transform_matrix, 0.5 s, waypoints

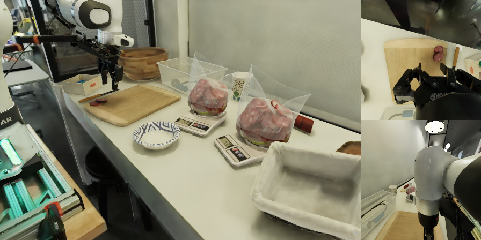R 400 204 104, -13 12 -98, -10 99 13, 66. Camera 1 -667 416, 59 66 -47, 73 -68 -3
matrix: -0.986 -0.103 -0.132 0.400 -0.119 0.986 0.117 0.204 0.118 0.131 -0.984 0.104; gripper: 0.066

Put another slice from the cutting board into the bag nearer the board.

matrix: -0.988 -0.077 -0.137 0.378 -0.093 0.990 0.110 0.251 0.127 0.121 -0.985 0.074
